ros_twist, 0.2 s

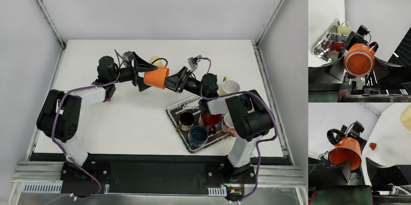R 344 -22 192, 44 89 9, 41 -11 -91, 50. L 352 20 225, 31 -95 -9, 15 -4 99, 86. Camera -182 -6 940, 49 3 -87, 2 -100 -2

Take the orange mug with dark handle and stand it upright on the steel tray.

right_twist: {linear: {x: -0.018, y: -0.004, z: 0.012}, angular: {x: 0.03, y: -0.04, z: 0.05}}
right_gripper: {position: 0.046}
left_twist: {linear: {x: 0.000, y: 0.000, z: 0.000}, angular: {x: 0.00, y: 0.00, z: 0.00}}
left_gripper: {position: 0.045}
